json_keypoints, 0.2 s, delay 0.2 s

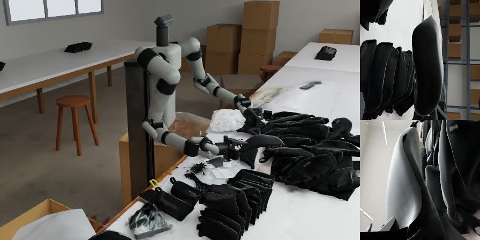R 474 -221 168, 88 48 -2, 5 -13 -99, 31. L 523 -26 195, 50 -84 -19, 4 -20 98, 89. Base. Camera 590 -1800 861, -24 91 -34, 97 25 0
{"right": {"points": [368.3, -278.5, 169.6, 472.4, -217.9, 192.7, 474.9, -224.4, 142.4]}, "left": {"points": [462.4, 75.0, 217.8, 525.0, -36.9, 248.0, 520.4, -15.6, 141.7]}, "base": [0.0, 0.0, 0.000]}

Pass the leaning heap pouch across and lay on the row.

{"right": {"points": [356.3, -306.4, 171.9, 468.4, -262.9, 177.9, 468.9, -265.9, 158.1]}, "left": {"points": [451.1, 92.2, 221.3, 513.1, -21.5, 246.9, 523.8, 14.2, 143.5]}}
